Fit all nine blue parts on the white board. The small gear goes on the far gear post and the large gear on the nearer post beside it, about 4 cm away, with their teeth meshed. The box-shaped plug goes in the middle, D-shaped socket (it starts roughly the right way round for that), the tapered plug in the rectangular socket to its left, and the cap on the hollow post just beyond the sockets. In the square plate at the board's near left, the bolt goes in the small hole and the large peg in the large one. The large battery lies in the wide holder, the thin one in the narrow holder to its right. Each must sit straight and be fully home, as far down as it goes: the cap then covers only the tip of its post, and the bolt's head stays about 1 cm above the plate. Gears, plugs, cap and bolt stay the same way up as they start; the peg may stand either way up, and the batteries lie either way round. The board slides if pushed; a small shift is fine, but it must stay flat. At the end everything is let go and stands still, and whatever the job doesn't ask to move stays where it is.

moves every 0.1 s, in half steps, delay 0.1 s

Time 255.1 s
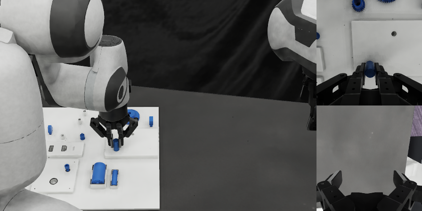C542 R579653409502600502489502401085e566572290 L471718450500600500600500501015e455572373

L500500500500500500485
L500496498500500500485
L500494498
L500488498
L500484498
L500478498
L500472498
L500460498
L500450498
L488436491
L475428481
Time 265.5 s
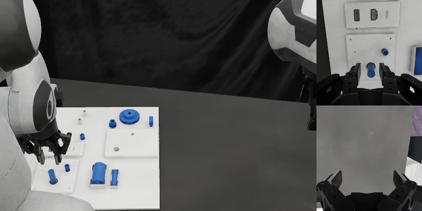C542 R579653409502600502489502401085e566572290 L430709428500600503600500499032e440564347

L478492579492496500500
L478506585492498498500
L478514593492500498500
L477518597490500498500
L477516597490500498500
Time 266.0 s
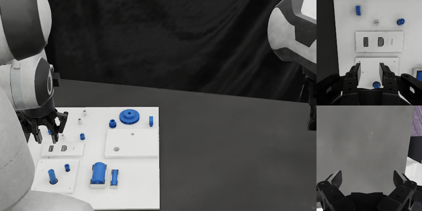C542 R579653409502600502489502401085e566572290 L426706443500600504600500501032e441566356

L477514601492502498500
L479512597492502498500
L482512589492502498500
L489510565492500498500
L495516552494500496500
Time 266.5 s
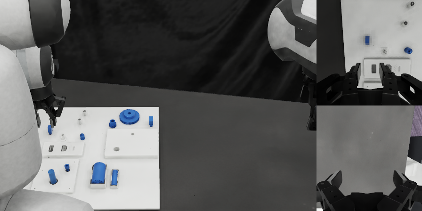C542 R579653409502600502489502401085e566572290 L422708460498600503600502501032e443570371

L498520540494500496500
L500522534494500494500
L499520530494500494500
L501516526494500494500
L501514518496500494500
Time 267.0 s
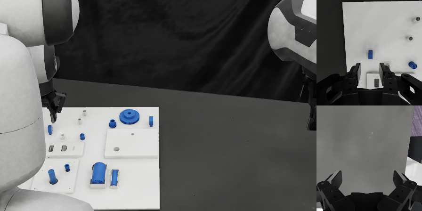C542 R579653409502600502489502401085e566572290 L420711467498600502600502501032e445574379

L503514512496500494500
L502516506496500494500
L502516506496500494500
L502514506498500494500
L504508506
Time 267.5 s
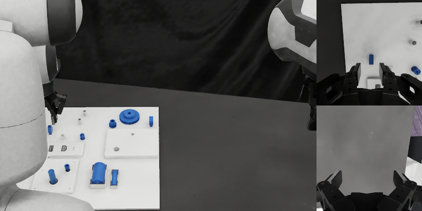C542 R579653409502600502489502401085e566572290 L420715469498600500600502501032e445576383

L504504506
L504500506
L504498506
L502498506
L502498506
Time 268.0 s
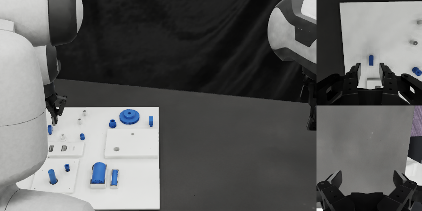C542 R579653409502600502489502401085e566572290 L420716469498600500600502500032e445577384

L502498504
hold
hold
hold
hold
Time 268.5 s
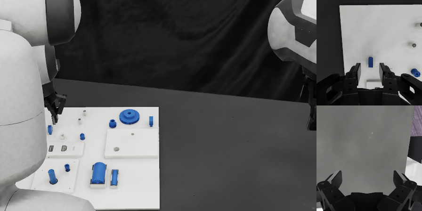C542 R579653409502600502489502401085e566572290 L420716470500600501600500501032e444577384

hold
hold
hold
hold
L498504500500502500500
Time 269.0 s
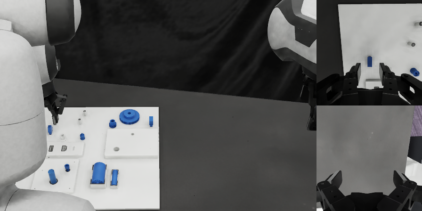C542 R579653409502600502489502401085e566572290 L420716469500600500600500500032e444577384

L498510500
L498510500
L498516502
L498518504
L498516504
L498516506
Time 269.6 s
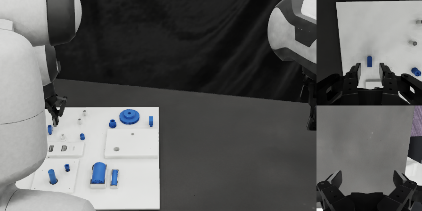C542 R579653409502600502489502401085e566572290 L420717469501600499600499500032e444578385

L498518506
L498514506
L498516506
L496518508
L496516508
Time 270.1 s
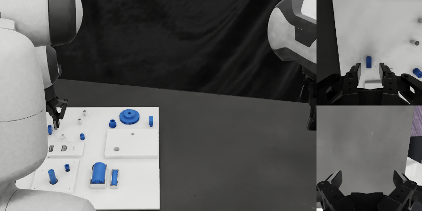C542 R579653409502600502489502401085e566572290 L421720468501600498600499500032e444579387

L494512510
L494508510
L496504510
L496502508
L496502508
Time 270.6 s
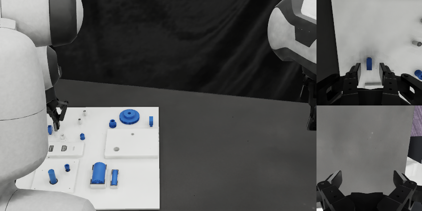C542 R579653409502600502489502401085e566572290 L421721469501600498600499500032e444580388

L498502506
L498502502
hold
hold
L500500496
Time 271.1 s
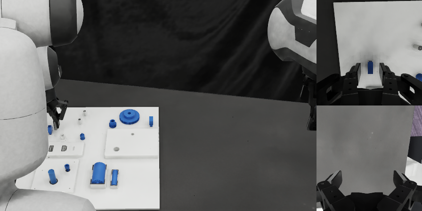C542 R579653409502600502489502401085e566572290 L420722470500600500600500500032e444580388

L502500496
L502500496
L502500496
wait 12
L500498500500502500468
L500500500500502500468
L500500500498502500470
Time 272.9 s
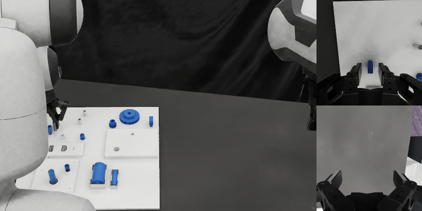C542 R579653409502600502489502401085e566572290 L420722470500600500600500499025e444580388

L500502498498500500479
L500502498498500500488
L500502498498500500491
L500490498498500500491
L500476498498500500491
L503462484
